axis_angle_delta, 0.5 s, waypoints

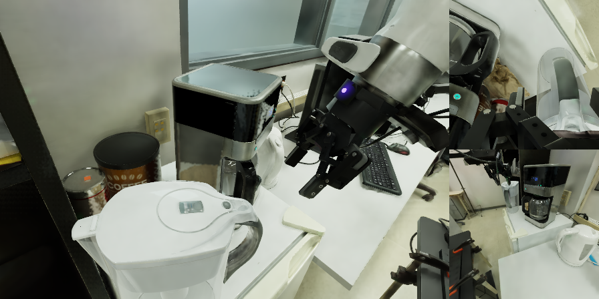R 497 201 408, 31 26 -92, -66 75 -1, 72. Camera 430 525 650, 46 -70 -55, -80 -59 7

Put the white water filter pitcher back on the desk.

position: 2.9 7.0 -0.1; rotation: 0.09 0.03 1.00 10.0; gripper: 7.2
